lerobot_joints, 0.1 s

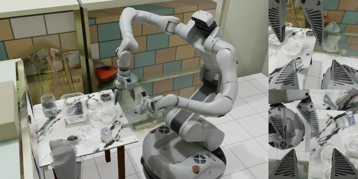R joints 63 -40 -117 -110 61 -68 39, 472 -157 175, 0 1 -100, 98 -21 0, 119. L joints 13 41 50 -107 -20 35 -60, 434 -97 129, -7 -76 -64, -100 10 0, 119. Base. Camera 1294 1068 1276, -49 -66 -56, -81 59 0
{"right_j1.pos": 62.7, "right_j2.pos": -40.4, "right_j3.pos": -116.8, "right_j4.pos": -109.9, "right_j5.pos": 60.9, "right_j6.pos": -68.0, "right_j7.pos": 39.5, "right_grip.pos": 99, "left_j1.pos": 12.9, "left_j2.pos": 40.6, "left_j3.pos": 50.0, "left_j4.pos": -107.4, "left_j5.pos": -19.8, "left_j6.pos": 34.8, "left_j7.pos": -59.6, "left_grip.pos": 99, "forward.pos": 0.0, "left.pos": 0.0, "turn_left.pos": 0.0}

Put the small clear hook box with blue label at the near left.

{"right_j1.pos": 62.7, "right_j2.pos": -40.4, "right_j3.pos": -116.8, "right_j4.pos": -109.9, "right_j5.pos": 60.9, "right_j6.pos": -68.0, "right_j7.pos": 39.5, "right_grip.pos": 99, "left_j1.pos": 12.9, "left_j2.pos": 40.6, "left_j3.pos": 50.0, "left_j4.pos": -107.4, "left_j5.pos": -19.7, "left_j6.pos": 34.8, "left_j7.pos": -59.6, "left_grip.pos": 99, "forward.pos": 10.1, "left.pos": 1.5, "turn_left.pos": 0.7}
